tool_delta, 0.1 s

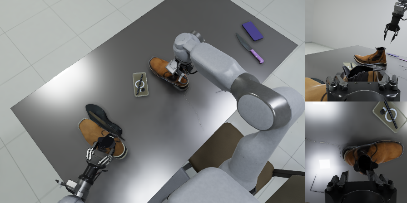R 150 877 548, 10 95 29, -72 -13 69, 44. L -205 937 202, 38 15 91, 92 -18 -35, 77. Camera 1104, 0 92 39, 100 0 0

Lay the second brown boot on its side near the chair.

R500500500500500500499 L506503501499501501460
